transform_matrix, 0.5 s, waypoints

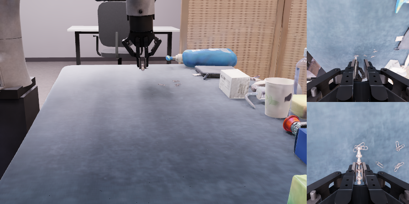R 411 338 72, 5 9 -100, 100 -2 5, 11. L 412 592 225, 5 -59 -80, 100 9 0, 17. Camera 388 -736 258, 5 96 -29, 100 -5 2
right matrix: 0.016 0.999 0.047 0.411 0.996 -0.020 0.087 0.338 0.088 0.046 -0.995 0.072; gripper: 0.011
left matrix: -0.073 0.996 0.052 0.412 0.800 0.090 -0.594 0.592 -0.596 -0.002 -0.803 0.225; gripper: 0.017

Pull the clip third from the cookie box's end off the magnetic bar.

right matrix: -0.091 0.996 -0.018 0.494 0.985 0.092 0.147 0.343 0.148 -0.004 -0.989 0.040; gripper: 0.000
left matrix: -0.072 0.996 0.052 0.412 0.800 0.088 -0.594 0.592 -0.596 -0.001 -0.803 0.225
